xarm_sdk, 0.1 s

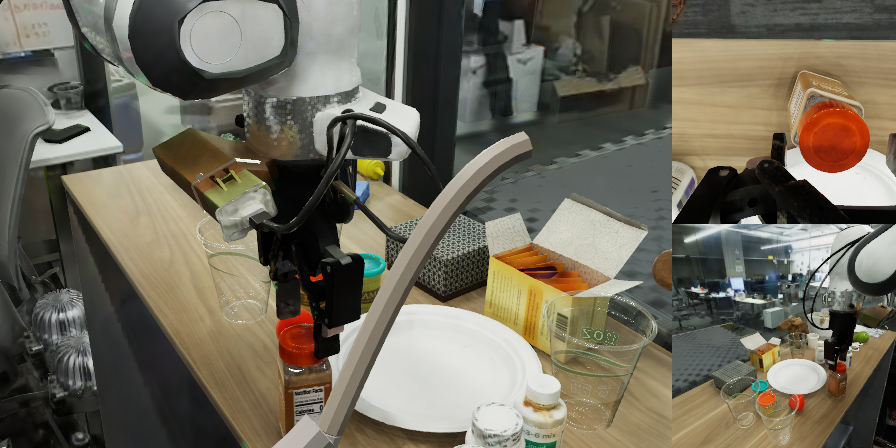R 460 10 113, 0 0 -100, -1 100 0, 60. Camera 204 -490 472, 45 79 -42, 87 -50 0
arm.set_servo_cartesian([460.2, 9.9, 112.5, 179.9, 0.1, -179.5])
arm.set_gripper_position(625)

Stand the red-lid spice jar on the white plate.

arm.set_servo_cartesian([455.9, 10.0, 101.9, 180.0, 0.3, -179.9])
arm.set_gripper_position(619)
